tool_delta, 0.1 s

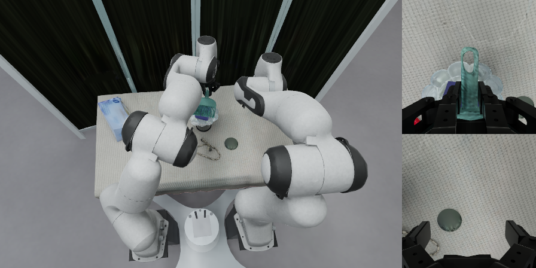R 240 913 608, 0 100 1, 95 0 -31, 85. L 19 938 727, 2 100 0, 98 -2 -20, 19. Camera 1166, -1 89 46, 100 2 0

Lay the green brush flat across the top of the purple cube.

R500500500500500500499 L495494498503499497482
